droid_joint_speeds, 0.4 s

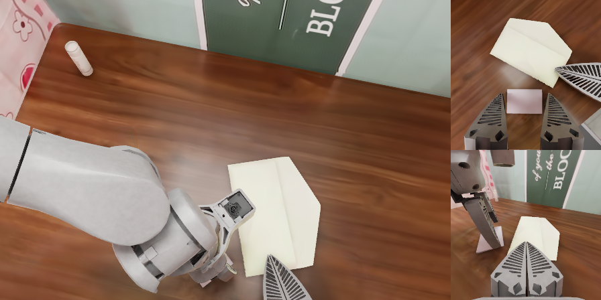R joints -127 -18 -5 -148 0 -29 11, 349 -82 25, 77 40 -50, 46 -89 0, 0. L joints -39 28 128 -121 -148 32 46, 356 33 32, 8 -6 -99, -65 -76 0, 112. Camera 296 -8 745, 32 7 -94, 21 -98 0

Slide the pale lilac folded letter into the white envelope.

[0.00, 0.00, 0.00, 0.00, 0.00, 0.00, 0.00, 1.00, -0.03, -0.08, 0.11, 0.02, 0.03, -0.08, -0.10, 0.06]
